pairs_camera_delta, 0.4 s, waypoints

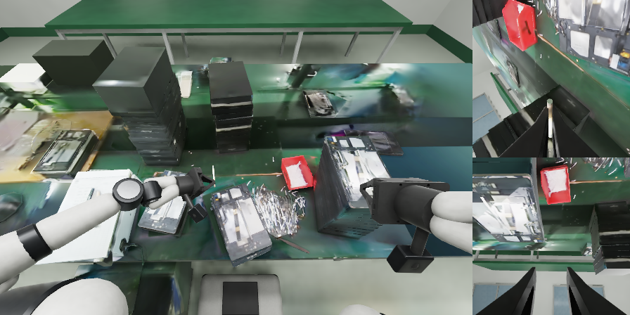R 270 63 369, 4 -7 100, -100 -1 4, 27. L -81 82 612, 67 1 74, -63 53 56, 3. Camera 751, -1 -58 -81

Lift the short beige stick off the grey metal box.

R: position x=+0 y=+0 z=+0 rotation rx=+0.0 ry=-0.1 rz=+0.0 grip=+1 | L: position x=+0 y=-4 z=-2 rotation rx=+0.8 ry=+0.0 rz=-0.1 grip=-3
